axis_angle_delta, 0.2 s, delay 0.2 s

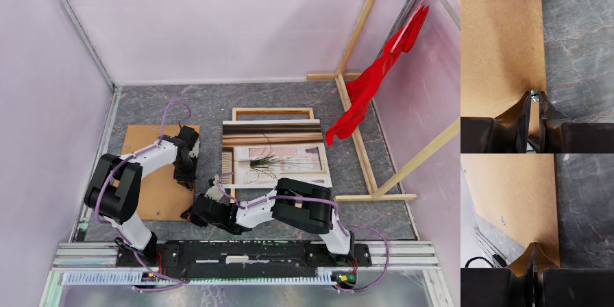R 135 197 15, 45 68 -58, -13 -59 -80, 0. L 244 186 17, 9 -8 -99, -12 -99 7, 10. Camera -163 10 952, 50 3 -87, 0 -100 -3

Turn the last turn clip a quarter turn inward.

right position: -0.1 -0.5 -0.8; rotation: -1.00 0.01 0.04 2.0
left position: -0.3 0.5 -0.6; rotation: -0.01 0.00 1.00 19.8; gripper: 0.4
